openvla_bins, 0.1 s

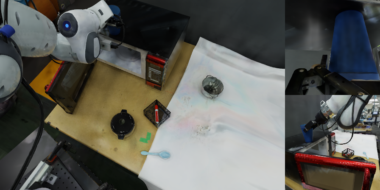R -148 -355 857, 23 -42 88, -96 -25 13, 89. Camera 966, 0 -46 -89

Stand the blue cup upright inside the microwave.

128 128 128 128 128 128 255
